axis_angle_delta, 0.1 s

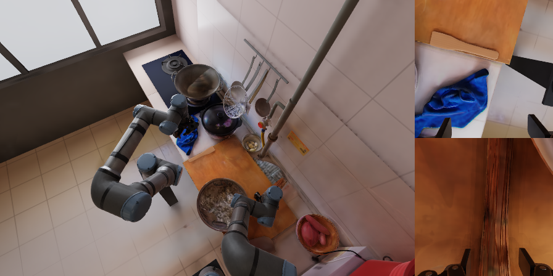R 472 -173 59, 0 0 -100, -15 99 0, 56. L 271 391 300, -1 0 -100, -97 -25 1, 85. Camera 58 -215 1419, 25 40 -88, 85 -52 0

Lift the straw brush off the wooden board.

right position: 0.0 0.1 -0.6; rotation: -0.48 0.66 -0.58 0.1; gripper: 5.7
left position: 0.0 0.0 0.0; rotation: 0.82 -0.51 0.27 0.1; gripper: 8.5
